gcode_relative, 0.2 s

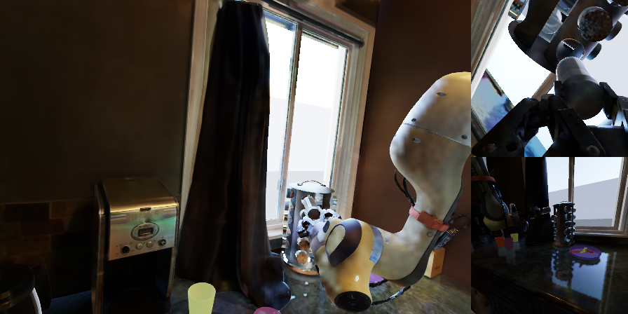R 561 -43 287, 80 -56 22, 59 63 -50, 42. Camera 52 587 523, 86 -51 -9, -50 -86 8

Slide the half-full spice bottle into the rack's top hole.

G91 G1 X4.5 Y-3.1 Z-0.5 A-0.1 B-0.4 C0.2 S2.4
